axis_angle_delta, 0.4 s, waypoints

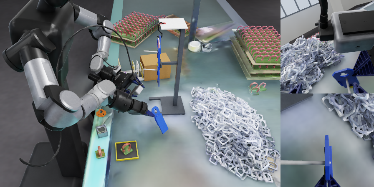R 458 -180 133, 78 22 -59, 59 -58 57, 4. L 394 -79 205, 75 -66 3, -61 -71 -35, 59. Camera 384 -1032 962, 1 78 -63, 100 -2 -1

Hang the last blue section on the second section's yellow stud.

right position: -2.1 2.2 4.4; rotation: 0.90 0.38 0.23 16.3; gripper: 0.0
left position: 0.1 0.1 0.0; rotation: -0.11 0.53 0.84 0.2; gripper: 6.0
